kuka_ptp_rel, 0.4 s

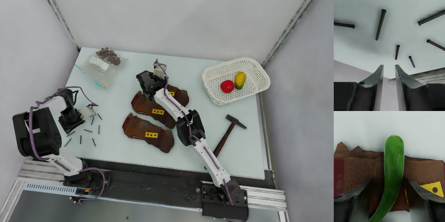R joints 42 161 148 -39 43 39, 535 42 39, 79 -21 -57, -23 -97 3, 52. L joints 22 99 55 -46 -11 68, 222 467 36, -6 18 -98, -72 -69 -8, 19. Camera -91 -43 955, 46 3 -89, 10 -99 2

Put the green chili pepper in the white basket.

R: PTP_REL {A1 -0.21, A2 1.49, A3 2.06, A4 -0.90, A5 0.22, A6 0.44}
R: GRIP(52.0)
L: GRIP(18.3)
